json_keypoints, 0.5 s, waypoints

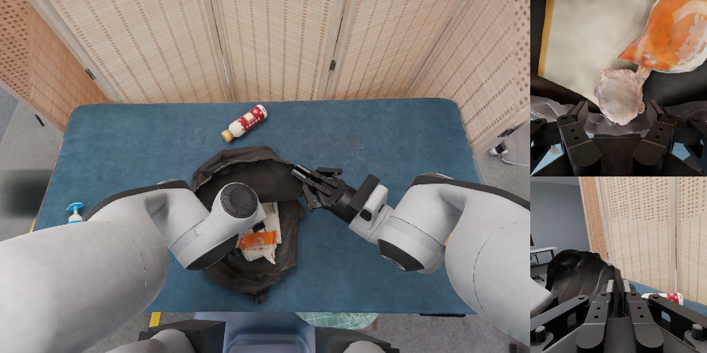R 434 -71 234, 57 82 -4, 81 -58 -12, 10. L 307 137 65, -2 27 -96, -84 -52 -13, 68. Camera 149 -22 856, 40 5 -91, 5 -100 -4
{"right": {"points": [364.9, -168.8, 238.5, 422.0, -62.3, 235.4, 445.9, -79.2, 231.9]}, "left": {"points": [308.6, 104.7, 180.6, 269.9, 114.3, 59.3, 343.6, 160.1, 71.0]}}

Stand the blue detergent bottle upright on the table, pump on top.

{"right": {"points": [364.9, -169.1, 238.4, 425.7, -65.2, 234.7, 441.9, -76.8, 232.4]}, "left": {"points": [284.3, 156.9, 267.1, 240.9, 163.3, 147.1, 312.8, 212.6, 155.7]}}
